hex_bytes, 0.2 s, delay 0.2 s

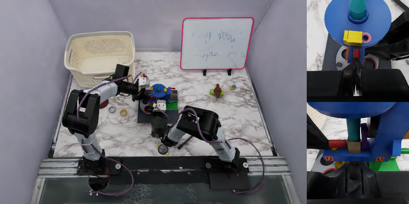R 30 879 483, 3 4 100, 100 -1 -3, 20. L -20 836 504, 90 44 3, 5 -3 -100, 0. Camera 940, 1 87 49, 100 -1 0

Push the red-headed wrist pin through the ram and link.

7FB7FD7FD800800800D6C81A80F8147E881280DFFF
